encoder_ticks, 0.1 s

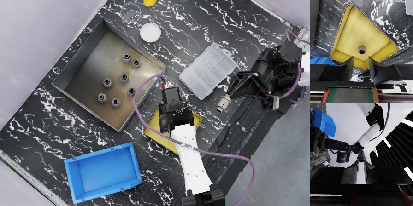R joints 28 47 17 44 -62 -106, 167 -62 299, -1 100 9, -47 -9 88, 18. L joints -42 106 77 -55 1 7, 246 89 68, 6 -9 -99, -76 -65 1, 48. Camera 274 166 1027, 8 -11 -99, -80 -59 0
2365,2586,2239,2550,1343,845,18,1575,3253,2921,1423,2055,2133,48

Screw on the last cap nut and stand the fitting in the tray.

2368,2597,2239,2560,1367,845,0,1570,3268,2907,1436,2049,2151,48
